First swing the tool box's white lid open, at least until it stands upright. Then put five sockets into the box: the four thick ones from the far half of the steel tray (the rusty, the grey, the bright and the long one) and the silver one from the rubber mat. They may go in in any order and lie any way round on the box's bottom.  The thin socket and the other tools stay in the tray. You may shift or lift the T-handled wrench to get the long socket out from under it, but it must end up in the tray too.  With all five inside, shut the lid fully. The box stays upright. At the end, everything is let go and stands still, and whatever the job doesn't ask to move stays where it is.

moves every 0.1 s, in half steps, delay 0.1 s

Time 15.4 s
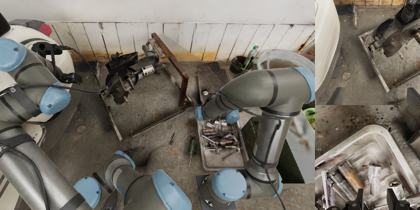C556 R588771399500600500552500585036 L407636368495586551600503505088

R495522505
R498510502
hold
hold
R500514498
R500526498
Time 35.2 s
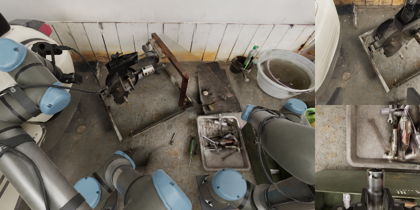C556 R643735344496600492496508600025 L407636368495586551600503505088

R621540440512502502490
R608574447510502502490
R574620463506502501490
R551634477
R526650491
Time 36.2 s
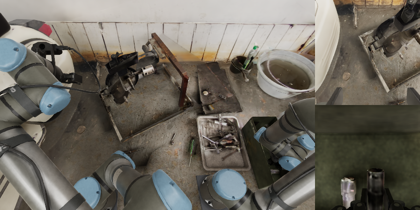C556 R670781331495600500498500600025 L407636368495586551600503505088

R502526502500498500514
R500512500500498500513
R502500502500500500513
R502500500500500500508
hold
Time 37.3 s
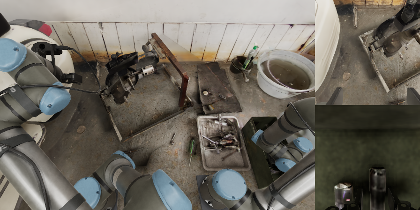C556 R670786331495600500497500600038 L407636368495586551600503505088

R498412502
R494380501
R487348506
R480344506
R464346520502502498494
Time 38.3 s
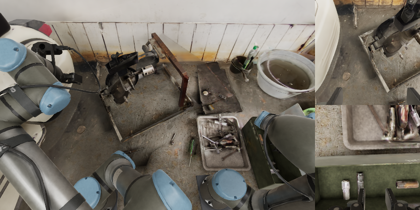C556 R653738342496600505503495600032 L407636368495586551600503505088

R378522605515512497500
R384532608515512497500
R392548610515512495500
R398558609515514495500
R404570608513512496500
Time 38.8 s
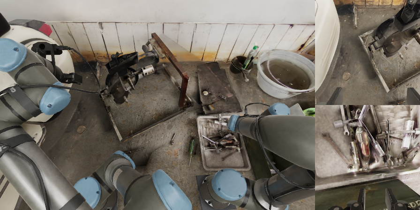C556 R627743366501599517512483598032 L407636368495586551600503505088

R408576609513512498500
R412582608511510496500
R416582610513512496500
R422588601511510496500
R430592593511510498500
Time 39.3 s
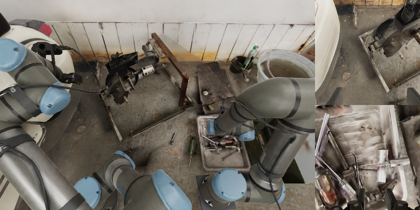C556 R607761391506596526521473594032 L407636368495586551600503505088

R454580559507506497500
R473562534
R493532507
R495514503
hold
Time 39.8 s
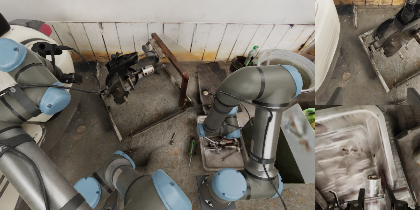C556 R599775402508595530524469592032 L407636368495586551600503505088

hold
R501512504
R504526509
R507552518
R508568522500502500500
R506562520
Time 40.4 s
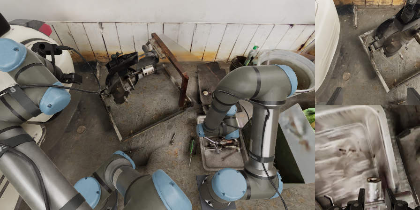C556 R600780403508595530524469592032 L407636368495586551600503505088

R504546513
R503520505500500500467
R502508502500500500467
R500498502500500500468
R500498502500500500471
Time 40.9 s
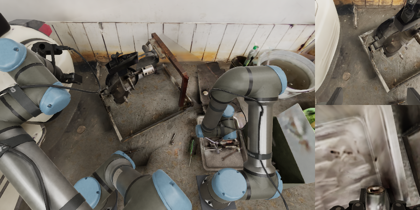C556 R601788406508595530525469592028 L407636368495586551600503505088

R500498502500500500471
R500498502500500500471
R498494502500494508490
R496488499501488514490
R494476497502478531490
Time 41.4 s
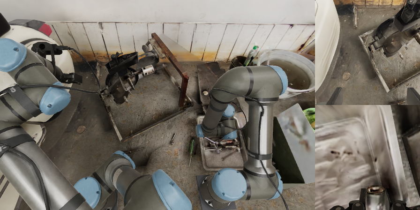C556 R601787406505595530524470592028 L407636368495586551600503505088

R491468494505470540490
R493464495507468550490
R491464492506468552490
R489470496506480544490
R482474497503488535490
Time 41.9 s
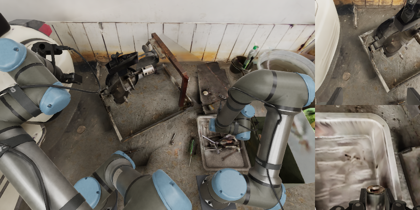C556 R599781404467590530513472595028 L407636368495586551600503505088

R455488500503496519490
R431498497500498508490
R415498498
R422496495
R450458495
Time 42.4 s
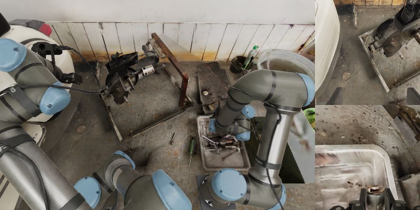C556 R586778404456585531513472595028 L407636368495586551600503505088

R475424493
R520394471496498497490
R544396449493498495490
R575402425490496490490
R585412418488496490490
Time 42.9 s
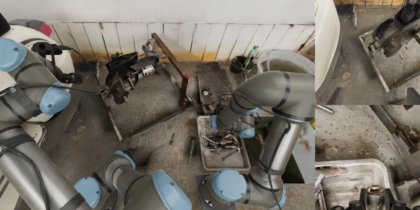C556 R587760398458586527511475596028 L407636368495586551600503505088

R594418410488494488490
R594418410488496490490
R599424409488496488490
R602428411488496490490
R608440413488494488490
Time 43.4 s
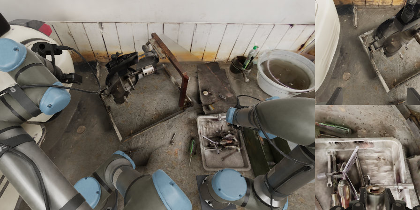C556 R608742378465592517506484598028 L407636368495586551600503505088

R612446413488494490490
R618462413488496488490
R622468413488496490490
R626488414488496490490
R628498416488494490490
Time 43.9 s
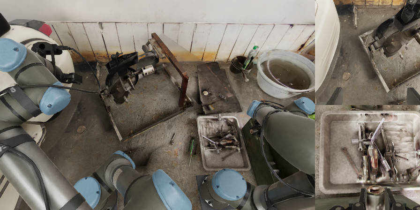C556 R634732358473596507501493600028 L407636368495586551600503505088

R618540425490496490490
R608568435491496492490
R576612455495498495490
R552632471
R527650485
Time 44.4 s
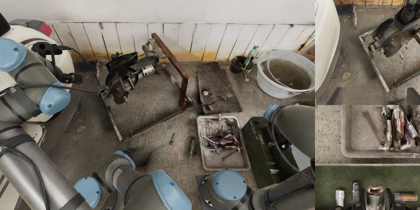C556 R657745344479598500498499600028 L407636368495586551600503505088

R521654488
R512644492
R505636493
R503598494
R501568496
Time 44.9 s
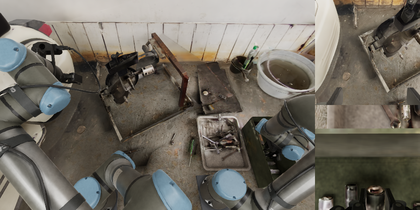C556 R661776342479598500498499600028 L407636368495586551600503505088

R500526498498500500514
R500512500498500500512
R500500500500500500512
R500500500500500500508
hold
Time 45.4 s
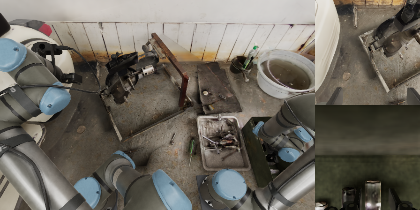C556 R661782342479598500498500600041 L407636368495586551600503505088

hold
hold
hold
R500482500
R500466500
R496420501
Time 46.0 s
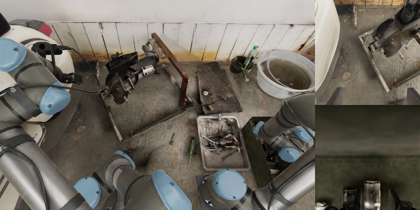C556 R661780342479598499498500600041 L407636368495586551600503505088

R491388502
R484356507
R478350510
R463358532500504500500
R453366552500508498500
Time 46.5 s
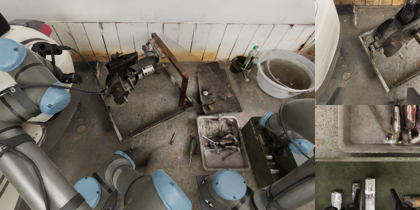C556 R658754343479598499498500600041 L407636368495586551600503505088

R440406590499514496500
R432438613499518494500
R426478633498522491500
R428492635500524492500
R435508640498524491500
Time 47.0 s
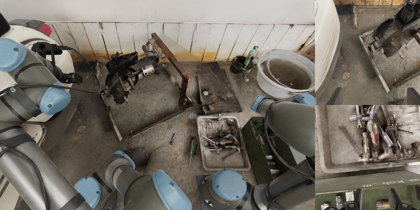C556 R644737365483599501511501599041 L407636368495586551600503505088

R438516643497524493500
R448524645497522493500
R452530644500522492500
R463540644498522491500
R469548645497522493500
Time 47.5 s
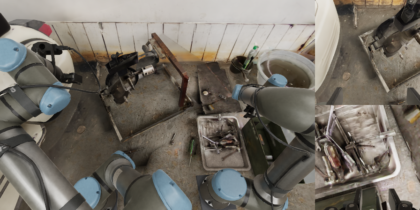C556 R631741397489599502529501596041 L407636368495586551600503505088

R479554645497520493500
R481560643497520493500
R483562643497520493500
R483562641497520493500
R486562640499518494500
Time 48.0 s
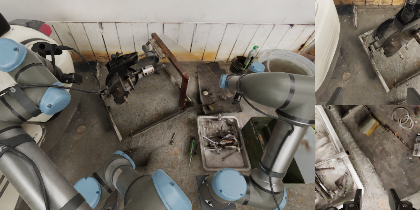C556 R626753430495600501544501590041 L407636368495586551600503505088

R485562642499518494500
R486570630497518495500
R486576617497518495500
R490570573497510495500
R495558540498506498500
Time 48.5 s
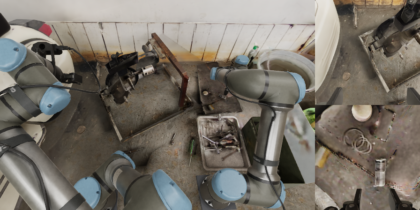C556 R623768459499600500556500583041 L407636368495586551600503505088

R499534508
R501516504
R500504502
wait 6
R500512500
R500526498
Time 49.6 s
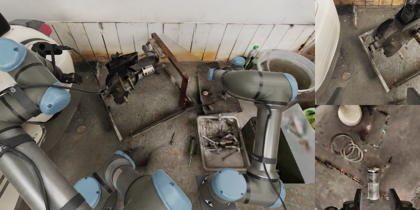C556 R623774462500600500557500582041 L407636368495586551600503505088

R500554498
R500570498
R498566498
R500546500
R500520500502500500460
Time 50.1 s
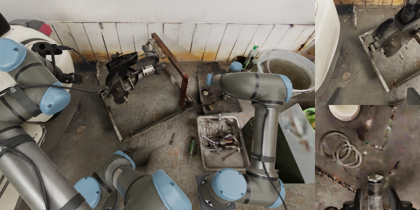C556 R623785462500600500557500582041 L407636368495586551600503505088

R500508500502500500460
R500500498500500500460
R500498500500500500475
R500498498500500500476
R500498500500500500476
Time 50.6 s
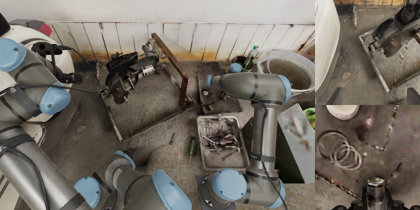C556 R623787462500600500557500582024 L407636368495586551600503505088

R500498500500500500476
hold
R502480502
R500462500
R503422484498498500490
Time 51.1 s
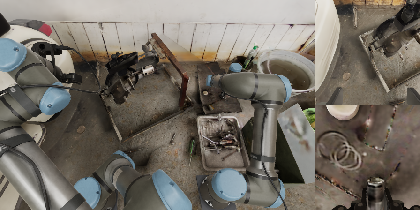C556 R623786462500600500557500582024 L407636368495586551600503505088

R504398470498496500490
R509390430500488500490
R513402401500484500490
R516416373500478500490
R517420369500478500490
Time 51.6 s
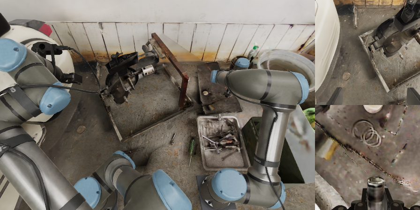C556 R624765449500600500551501586024 L407636368495586551600503505088

R518426363502476500490
R518426363502478500490
R520426363500478500490
R522428364500478500490
R534436362500476498490
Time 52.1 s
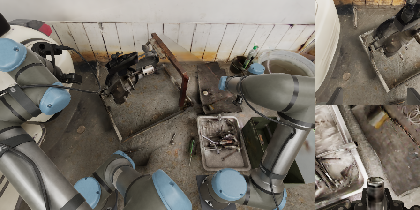C556 R628748418499600500535500594024 L407636368495586551600503505088

R543444361500476498490
R560456365500476500490
R568466366500476500490
R584480369500478500490
R589488374500478500490
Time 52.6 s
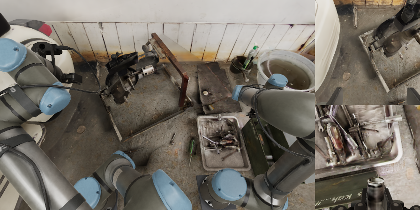C556 R640737387500600500517500599024 L407636368495586551600503505088

R600498379500480500490
R602504381500478500490
R597538394500482500490
R591568405500484500490
R565616435498490502490
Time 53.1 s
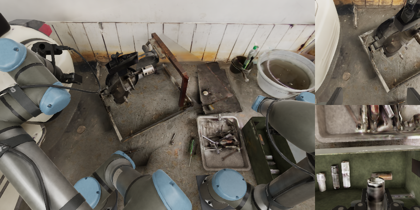C556 R662739361500600501502499600024 L407636368495586551600503505088

R547636456500494500490
R526656481
R519656485
R509650494
R505642497
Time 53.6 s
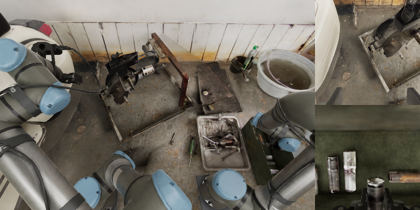C556 R671770354500600501498499600024 L407636368495586551600503505088

R502604500
R500572500
R500528500500500502514
R500514500500500502514
R498502500500500500514
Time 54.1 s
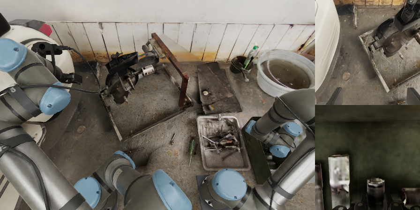C556 R672788353500600500498500600026 L407636368495586551600503505088

R500500500500500500509
hold
hold
hold
hold
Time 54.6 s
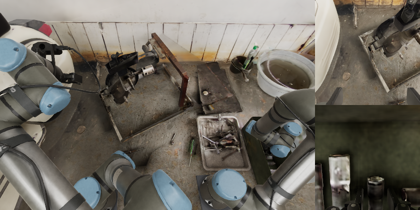C556 R672788353500600500498500600037 L407636368495586551600503505088

R500484500
R498466500
R498420500
R498388500
R500356500
R500350500
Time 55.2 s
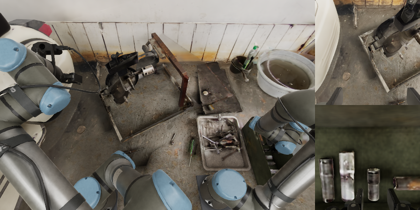C556 R672773353500600500498500600037 L407636368495586551600503505088

R502344500
R506344503
R509344506
R513344507
R517344507
